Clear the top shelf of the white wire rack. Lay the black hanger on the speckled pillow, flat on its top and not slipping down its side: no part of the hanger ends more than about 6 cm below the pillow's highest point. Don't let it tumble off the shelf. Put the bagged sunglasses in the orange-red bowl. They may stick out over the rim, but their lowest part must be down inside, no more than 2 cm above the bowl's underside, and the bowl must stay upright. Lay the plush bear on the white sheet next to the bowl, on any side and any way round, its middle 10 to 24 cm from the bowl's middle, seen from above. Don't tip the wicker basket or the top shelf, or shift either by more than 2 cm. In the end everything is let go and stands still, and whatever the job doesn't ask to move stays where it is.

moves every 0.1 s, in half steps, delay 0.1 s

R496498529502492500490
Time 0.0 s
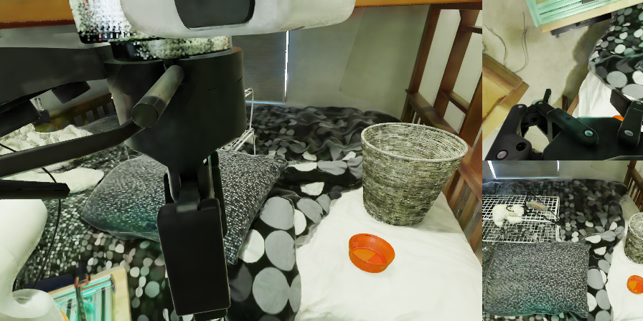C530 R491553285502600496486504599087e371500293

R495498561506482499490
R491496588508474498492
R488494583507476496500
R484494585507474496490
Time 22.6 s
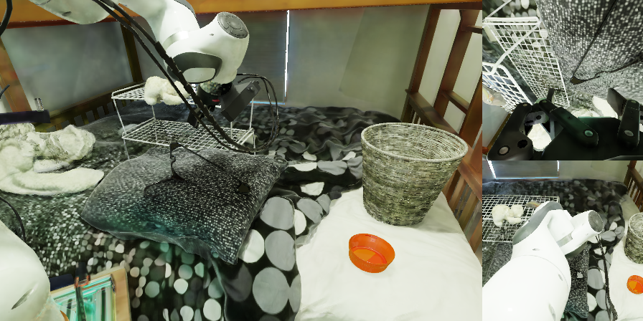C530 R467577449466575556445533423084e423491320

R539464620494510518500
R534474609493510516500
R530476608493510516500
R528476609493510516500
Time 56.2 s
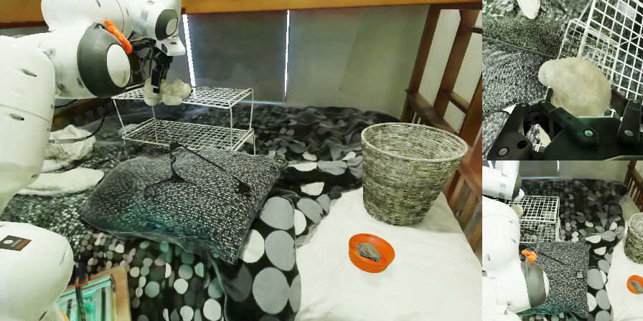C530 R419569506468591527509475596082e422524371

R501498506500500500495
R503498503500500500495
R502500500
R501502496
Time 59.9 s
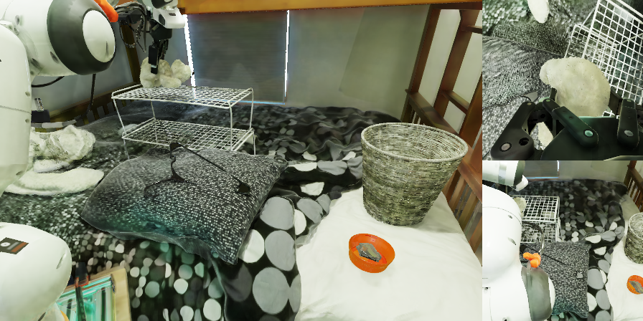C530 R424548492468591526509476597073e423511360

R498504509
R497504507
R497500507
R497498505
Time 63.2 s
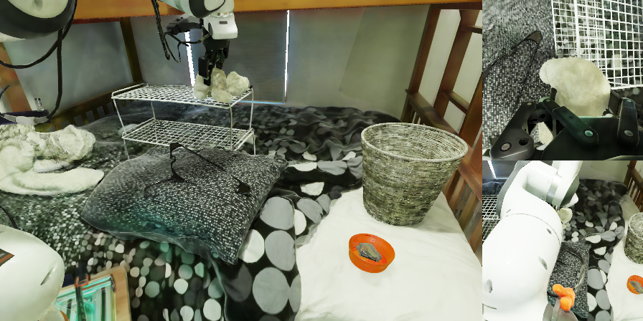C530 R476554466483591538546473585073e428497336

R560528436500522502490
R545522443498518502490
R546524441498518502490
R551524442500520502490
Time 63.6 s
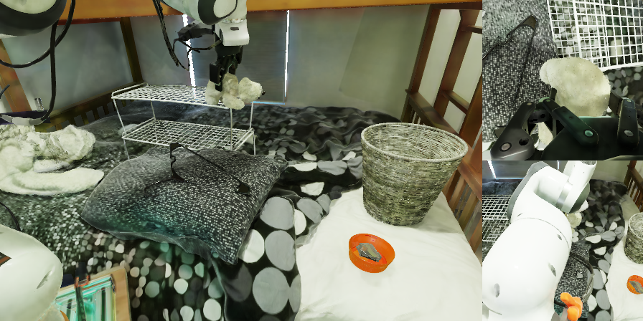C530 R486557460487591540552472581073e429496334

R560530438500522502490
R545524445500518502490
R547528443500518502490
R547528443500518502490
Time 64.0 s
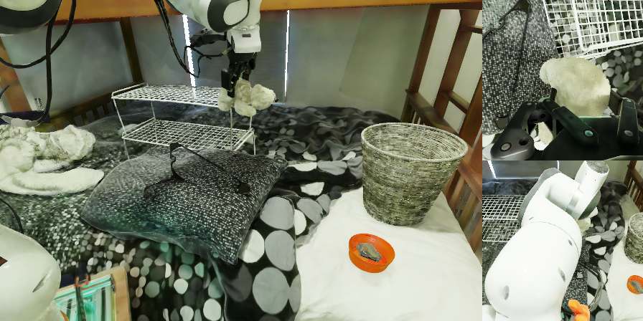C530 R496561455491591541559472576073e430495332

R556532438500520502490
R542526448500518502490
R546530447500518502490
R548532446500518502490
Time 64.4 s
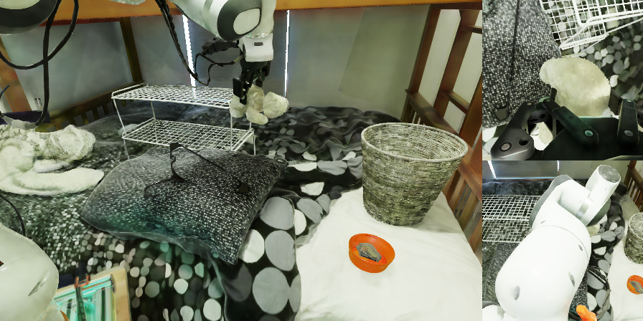C530 R505565449495591542565471571073e431495331

R555536441500520502490
R542530450500516502490
R547532451500516502490
R549536452500518502490
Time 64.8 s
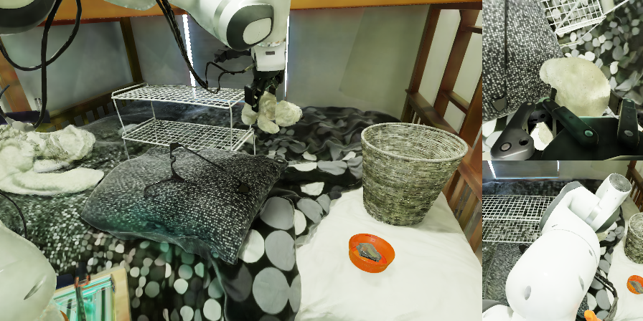C530 R514569442498590543570471565073e432495330

R560542448500520502490
R548538457500516502490
R552542456498516500490
R554542457500516500490
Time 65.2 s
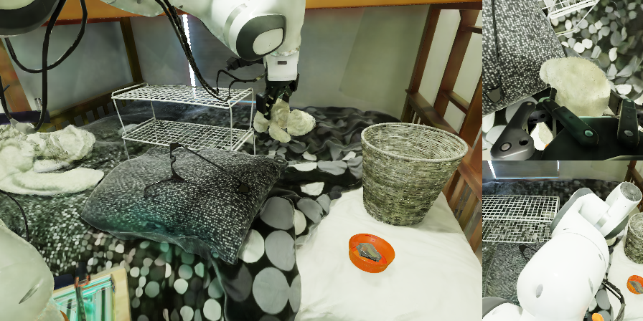C530 R523574436502590543576471559073e434496329

R561546454500518500490
R548540459500514502490
R552542458500514502490
R556542457500514500490
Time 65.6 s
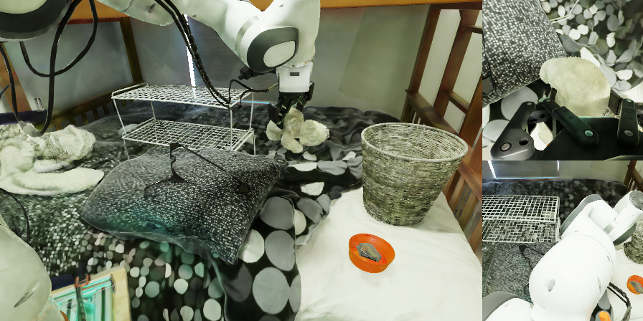C530 R532579431505590543580471552073e437497331

R563546453500516500490
R551540460500512500490
R553540460500512500490
R558540458500514500490
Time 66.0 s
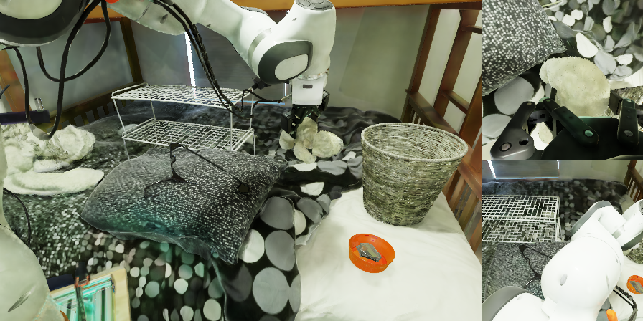C530 R541584425509590542584471545073e440498332

R566544457500516500490
R555536463500512500490
R560538464500512498490
R564538465500514498490
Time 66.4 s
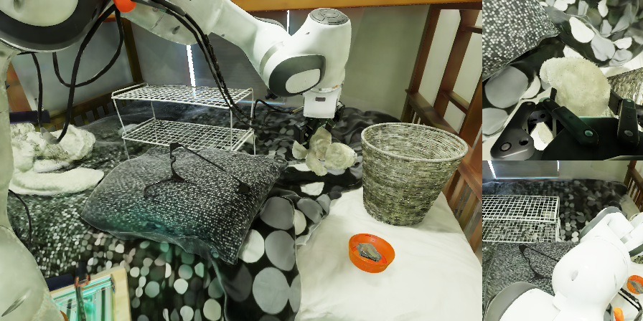C530 R550590419512590542588471538073e443500333

R571542462500516498490
R559534469500512500490
R562538466500512500490
R566538465500514500490
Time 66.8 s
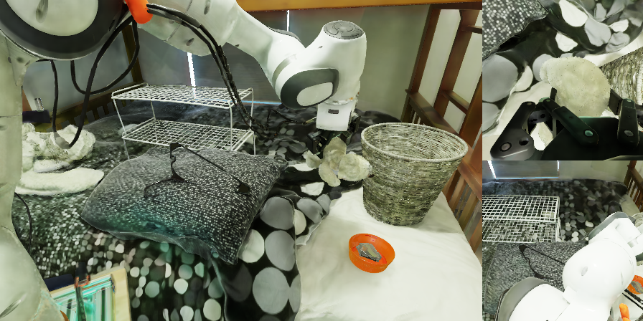C530 R559595413516590540590470531073e447503335

R575542459500516500490
R563536468500512500490
R564538465500512500490
R568538466502514498490
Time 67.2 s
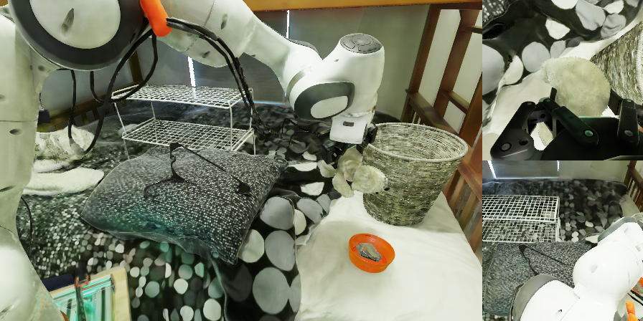C530 R568600407519590539592470524073e452507337

R575540461502516498490
R561534468500512498490
R564538465500512500490
R568538466500514500490
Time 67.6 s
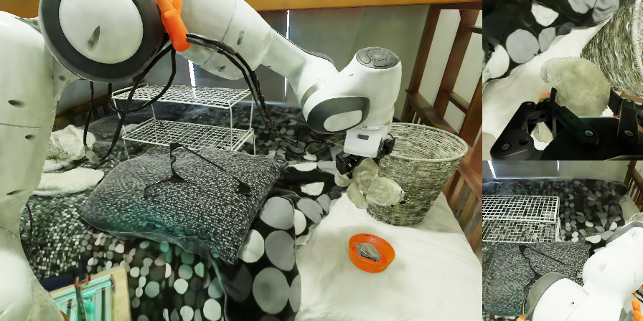C530 R577605402523590538593469517073e457511338

R577542460500518500490
R564536467500516500490
R566538467500516500490
R570538466502518500490
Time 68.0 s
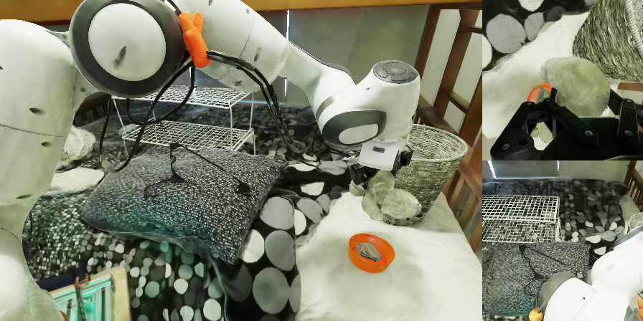C530 R586610396525590536594469512073e463517339

R578540462502520500490
R565534469502518500490
R568538466500518500490
R572538466500520500490
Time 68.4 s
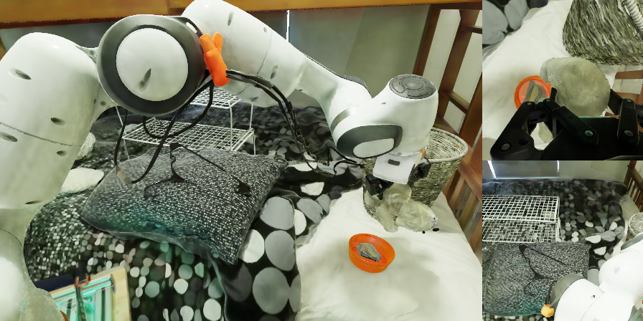C530 R595616391529589535595468504073e468523340

R580542462502520500490
R567536469502518502490
R568542466502518502490
R570546466502518502490
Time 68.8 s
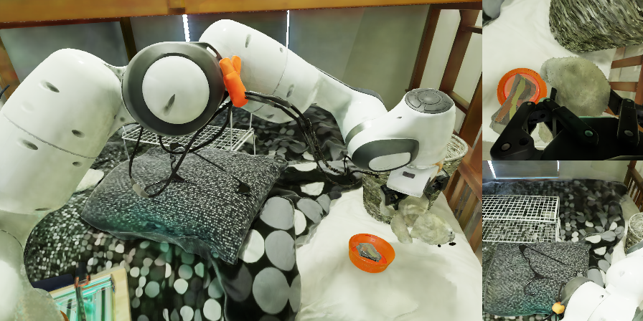C530 R605621385532589532595467497073e474530340

R576552463502518502490
R558542473500514502490
R554552474500512502490
R551562479500512502490
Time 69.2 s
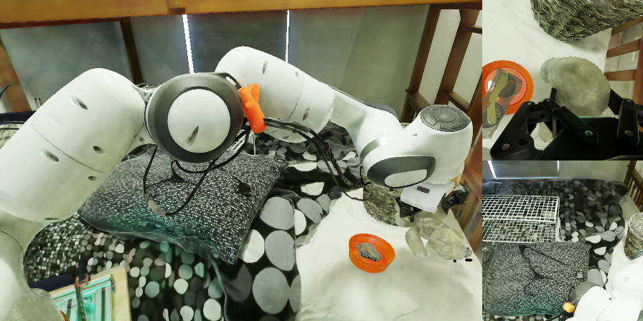C530 R614627380535589530594467490073e479539339

R550568477503512503490
R544582478503510503490
R535586482503506503490
R526582490503504503490
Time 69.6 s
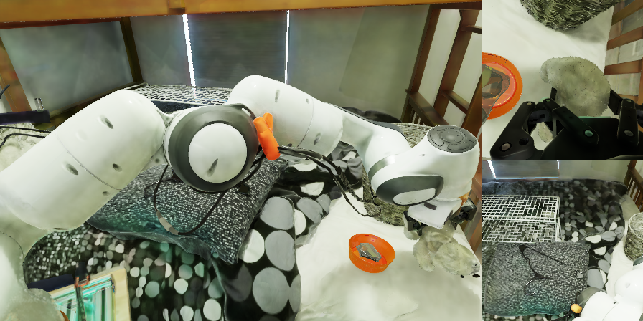C530 R619637377536589528593467486073e484549338

R522570497
R518550500504504501490
R515538501504504501490
R513528501504504501490
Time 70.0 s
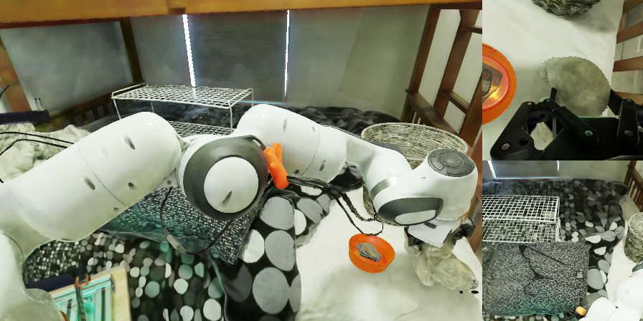C530 R621648376535589527593467486073e486559336

R510524500504504501490
R508522500504504501490
R508522498504504501490
R507520496504504501490
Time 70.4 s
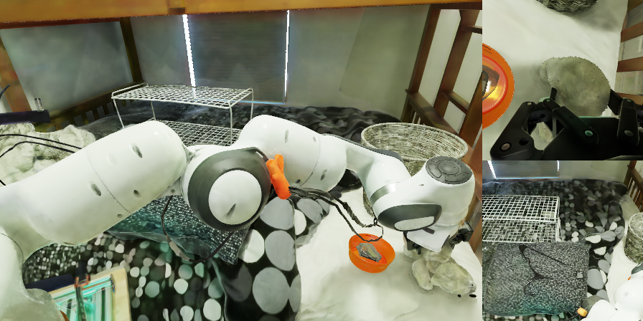C530 R622652376535589527593467487073e487564336

R507520496504504501490
R507518496504504501490
R507512496504504501490
R507506496504504501490
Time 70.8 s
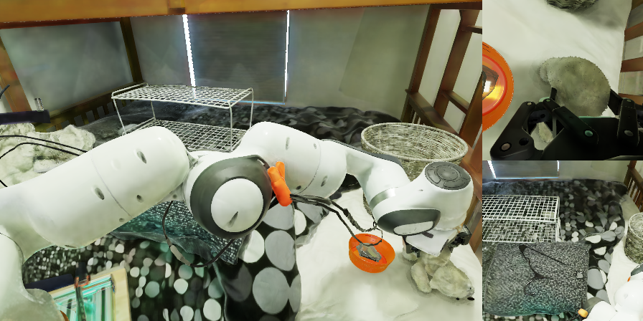C530 R622655376535589528594467487073e488566335

R507502496504504501490
R505500497504504501490
R505500495504504501490
R503502495504504501490
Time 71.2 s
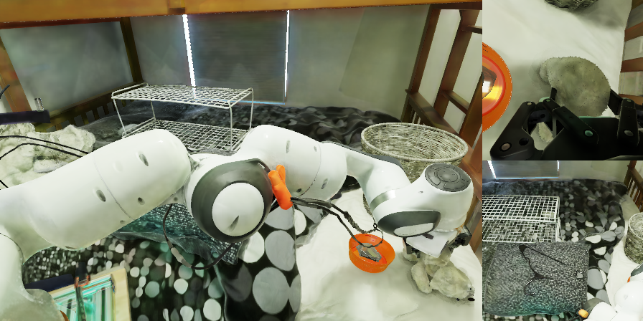C530 R622655376536589528593467486073e488567335

R503502495
R503502495
hold
hold
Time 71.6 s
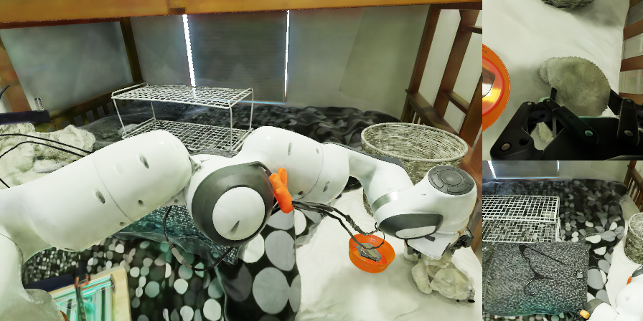C530 R623655375535589529593468484073e488568334

hold
hold
R498500500498500500515
R498500500498500500515
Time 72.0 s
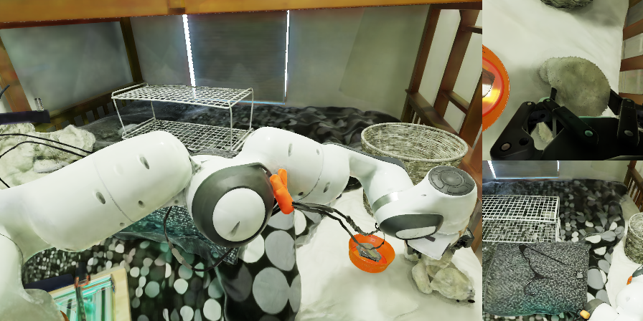C530 R623655376536589529593468484073e488568334

R498500500498500500515
R498500500498500500508
hold
hold
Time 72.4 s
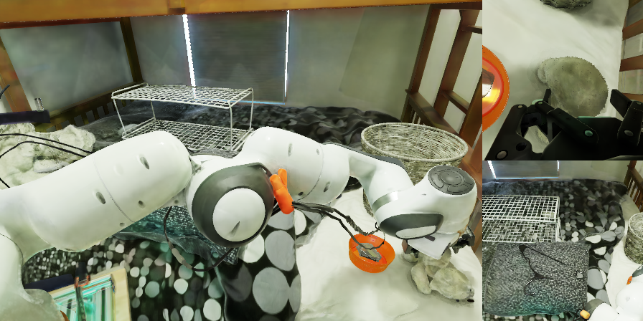C530 R623655376536589529593468484088e488568334

hold
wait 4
R482462485
R467424472
R445390463
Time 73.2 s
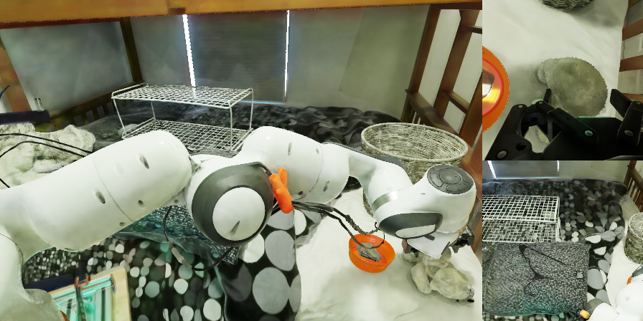C530 R623654375536589529593467484087e488565334

R420368460
R395362462501496504500
R403402470501496506500
R391410469501496506500
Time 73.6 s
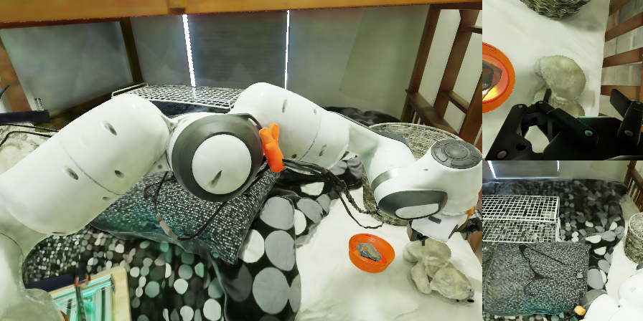C530 R620637371538588528592465483087e484547335

R384412466501496506500
R379400461
R399420469
R420446479
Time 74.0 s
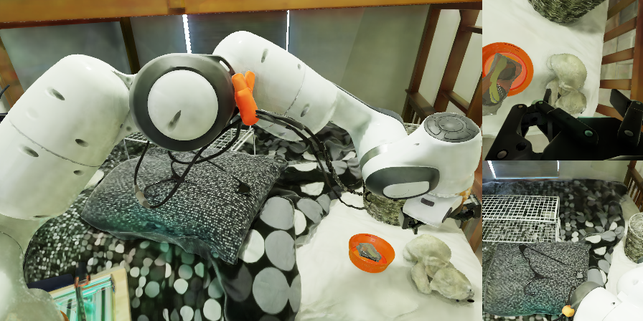C530 R609624368537589528593467483087e476530335

R441476484
R458496487
R471502490
R478500493
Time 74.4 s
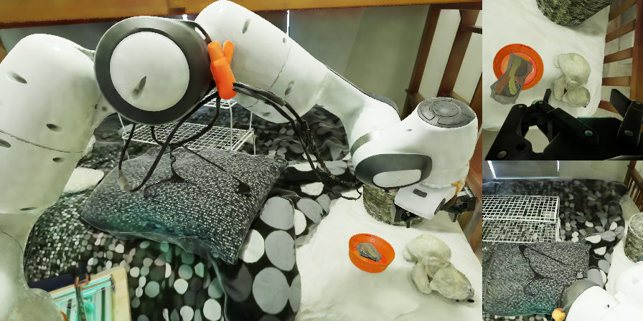C530 R603620367536589529593468483087e471522334

R483494496
R489492498
R494492499
R498494500
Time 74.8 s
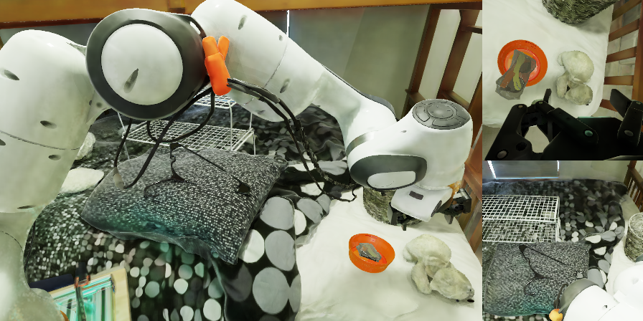C530 R601620366535589528593468485087e470520333

hold
R502502502
R505504503
R505504503
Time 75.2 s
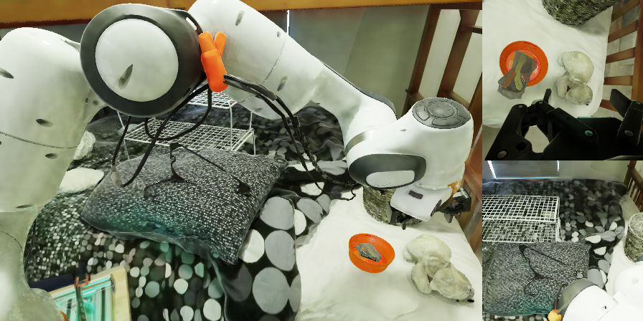C530 R600619366535589529593468484087e469519333

R504502501
R504502501
R506502501
R506502501
R506502501
R506502501
R506502501
R506502501
R506502501
R504502501
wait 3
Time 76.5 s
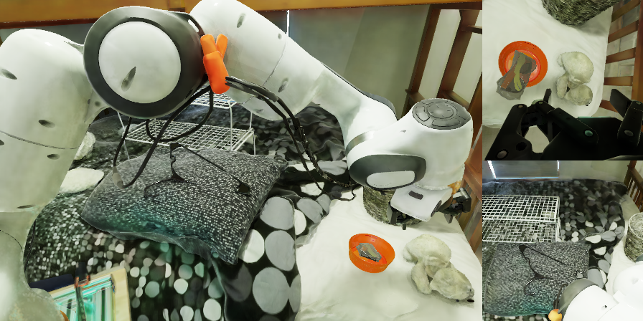C530 R601619366535589529593468485087e470520333

hold
hold
hold
hold
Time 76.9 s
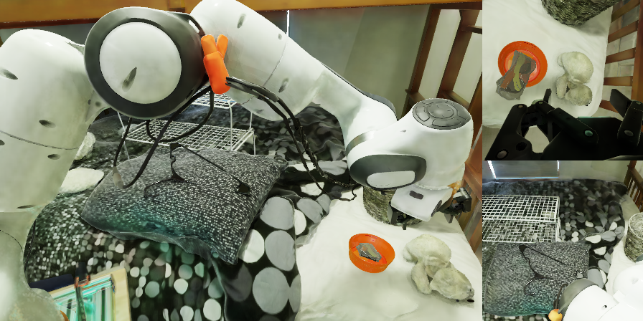C530 R601619366535589529593468485087e470520334

done
